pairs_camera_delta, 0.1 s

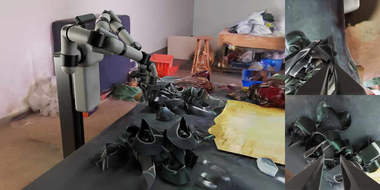R 35 23 1775, -13 96 25, 80 -5 60, 35. L -9 -72 2173, -5 93 37, -80 -26 54, 8. Camera 887, 0 -94 -34

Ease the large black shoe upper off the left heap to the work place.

R: position x=+0 y=+0 z=+0 grip=+1 | L: position x=-32 y=+10 z=-13 rotation rx=-0.2 ry=+12.7 rz=+4.4 grip=-8
